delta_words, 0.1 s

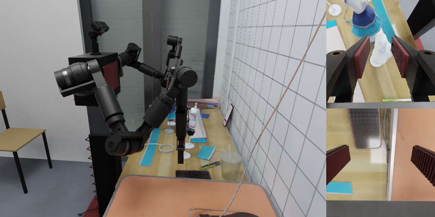R 76 504 776, 2 100 0, -10 0 -100, 86. L 47 375 1421, -21 85 -48, -91 0 41, 33. Camera 640, 0 34 94, 100 0 0

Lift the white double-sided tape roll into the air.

R right 0 tipaway 0 L tipaway 0 open 7
